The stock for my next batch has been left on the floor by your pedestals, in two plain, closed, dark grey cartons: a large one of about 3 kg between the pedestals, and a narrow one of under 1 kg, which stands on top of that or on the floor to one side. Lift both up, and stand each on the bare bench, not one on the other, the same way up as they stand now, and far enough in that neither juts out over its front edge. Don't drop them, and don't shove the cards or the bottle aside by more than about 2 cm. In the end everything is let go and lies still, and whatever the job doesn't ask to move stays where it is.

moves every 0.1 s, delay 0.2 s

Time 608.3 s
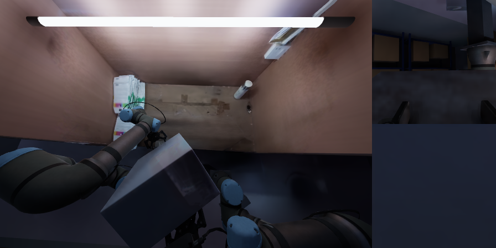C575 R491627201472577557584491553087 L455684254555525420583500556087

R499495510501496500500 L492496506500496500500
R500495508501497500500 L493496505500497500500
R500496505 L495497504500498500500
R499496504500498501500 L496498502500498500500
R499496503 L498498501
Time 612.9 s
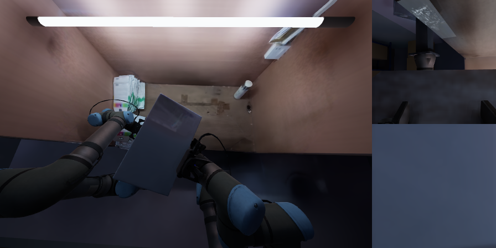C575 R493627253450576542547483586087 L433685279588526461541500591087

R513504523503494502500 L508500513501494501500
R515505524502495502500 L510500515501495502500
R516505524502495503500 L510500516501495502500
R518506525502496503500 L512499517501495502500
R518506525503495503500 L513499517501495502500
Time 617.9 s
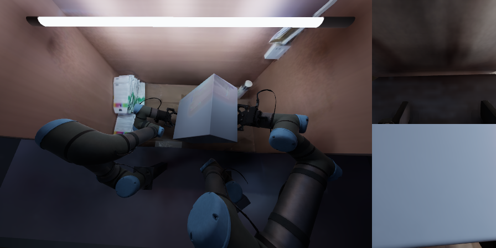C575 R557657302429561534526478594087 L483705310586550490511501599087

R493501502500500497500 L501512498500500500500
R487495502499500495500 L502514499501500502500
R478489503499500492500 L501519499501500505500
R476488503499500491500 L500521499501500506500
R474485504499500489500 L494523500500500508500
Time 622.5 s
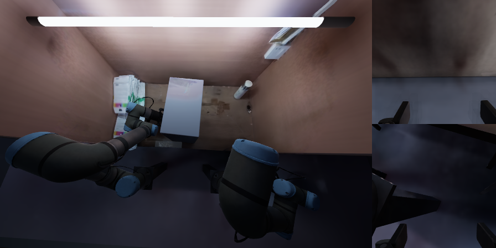C575 R615719201467592520591525534087 L464712312573568492511500599087

R523547435498524502500
R521549436499524500500
R520550436499524500500
R518552438500523499500
R516554438499523498500
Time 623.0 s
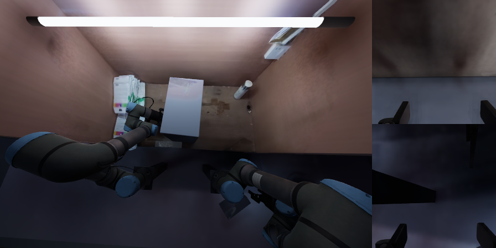C575 R627743168476592531596527494087 L464712312573568492511500599087

R514556439499523497500
R513557440499523496500
R512558441500522495500
R511559443500521495500
R510561443500521494500
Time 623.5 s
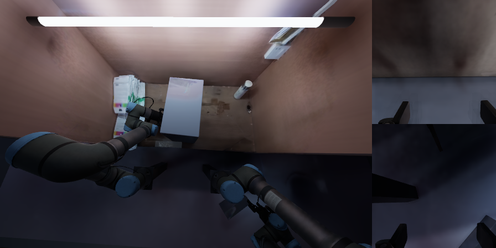C575 R634766143492593535591521464087 L464712312573568492511500599087

R509562445499521494500
R508563446499521493500
R507564448500520493500
R506566450500519492500
R505568452499518492500
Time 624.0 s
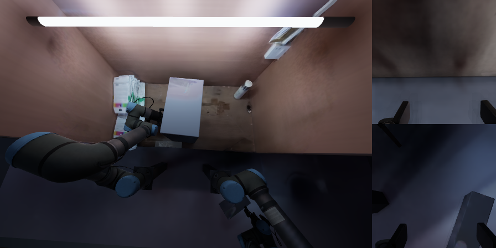C575 R639798114515593532574511434087 L464712312573568492511500599087

R504571456499517492500
R504574459499516492500
R502574469500513493500
R502572475500511494500
R500563488500506497500
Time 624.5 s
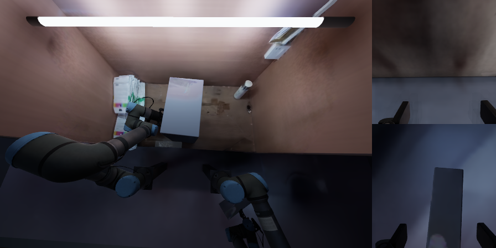C575 R641827096533591525558501419087 L464712312573568492511500599087

R500556495500503499500
R499542502
R499533503
R499517503
R499508502
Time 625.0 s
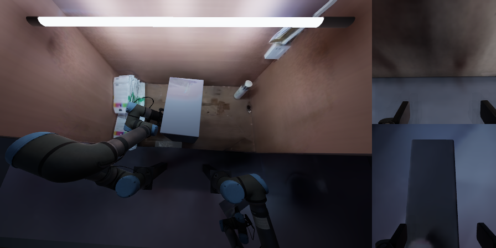C575 R642851093537590523554499416087 L464712312573568492511500599087

R499501502
R499501502
R499501502
R499501502
hold
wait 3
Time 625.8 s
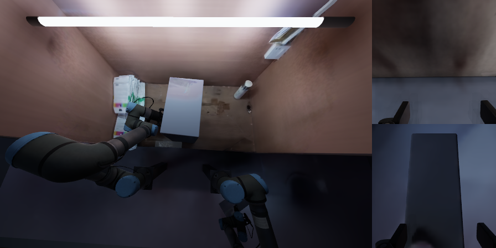C575 R642852093537590523554500416087 L464712312573568492511500599087

R499502504
R499503508500502500500
R499506509
R499508506
R500510502
R500510500
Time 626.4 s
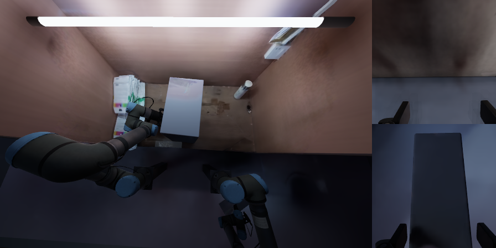C575 R641854096537590523552500415087 L464712312573568492511500599087

R501513499
R501516500
R501519499
R500519500
R500512500500500500460
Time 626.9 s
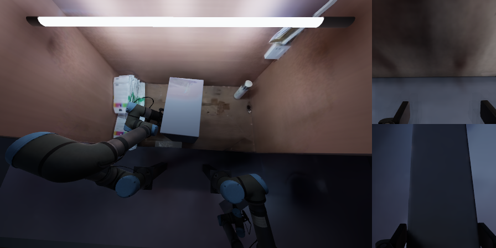C575 R641862096537590522552500415087 L464712312573568492511500599087

R500504500500500500460
R501499500500500500460
R501499501500500500460
R501499501500500500460
R501499501500500500460
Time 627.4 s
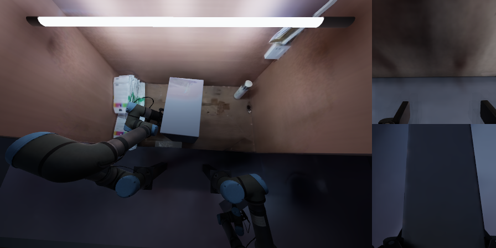C575 R641864096537590522552500414076 L464712312573568492511500599087

R500490500501500500460
R501481500
R501465498
R501455496
R501451496
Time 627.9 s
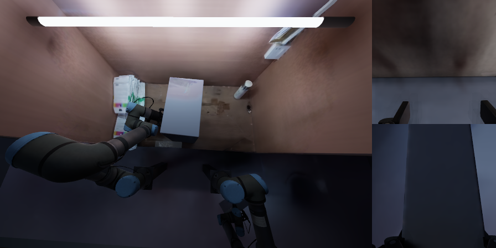C575 R641856097537590523552501414075 L464712312573568492511500599087

R501453496
R501471496
R501486497
R501499497
R501499498
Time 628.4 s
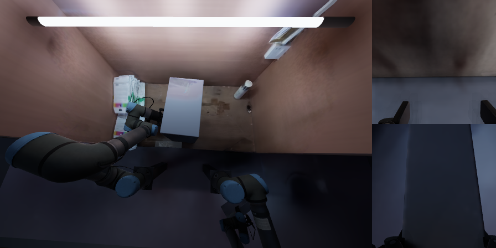C575 R641842096537590523552501414075 L464712312573568492511500599087

R501499498
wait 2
R500487499
R500474499
R500456500
R501449500
R502436504499497500490
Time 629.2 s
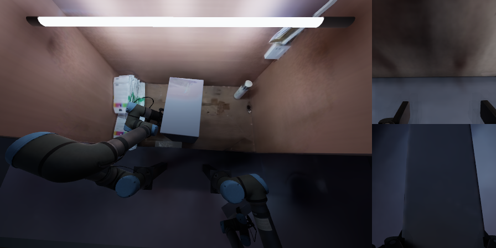C575 R641832096537590523552501414075 L464711312573568492511500599087

R503429505499495500490
R504422510500491500490
R505422512500490500490
R507423517500487500490
R508424518500486500490
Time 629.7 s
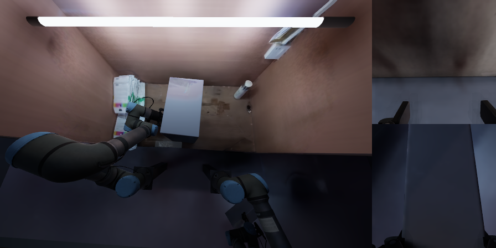C575 R643798100534590527561500420075 L464711312573568492511500599087

R508424521500485500490
R508424523500484500490
R507425526499483500490
R507426527499483500490
R506427529500483500490
